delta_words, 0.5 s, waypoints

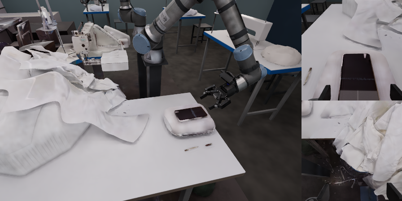R -341 173 1103, 9 91 -41, -98 0 -20, 87. L 282 524 639, -84 49 -22, -25 0 97, 88. Camera 616, 0 62 78, 100 0 0

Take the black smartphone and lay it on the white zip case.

done
